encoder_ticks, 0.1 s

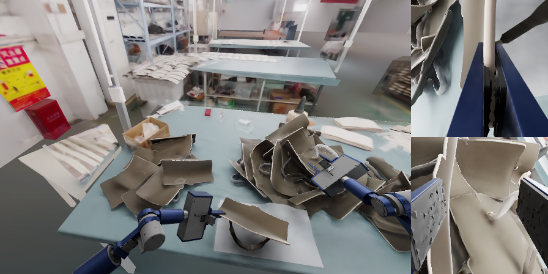R joints -99 47 104 -116 30 44 -31, 635 -494 220, 92 -7 -38, 24 -68 69, 49. L joints -91 -94 145 -102 -11 50 76, 453 -64 108, 33 -77 -55, -64 25 -73, 1. Torso joints 600. Base. Camera 114 2 753, 79 0 -61, 0 -100 1
922,2579,3231,726,2387,2543,1700,49,1015,978,3702,892,1923,2618,2909,1,600,0,0,2048

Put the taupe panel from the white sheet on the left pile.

922,2579,3231,726,2387,2543,1700,49,1012,969,3699,874,1928,2644,2913,0,600,0,0,2048
